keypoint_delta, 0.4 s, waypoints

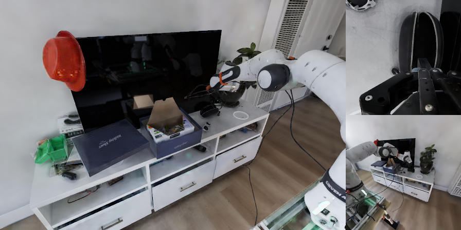R 310 623 1142, -14 95 27, -47 -31 83, 0. Camera 743, 0 54 84, 100 -1 0

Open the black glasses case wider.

R505502507503500502507503495
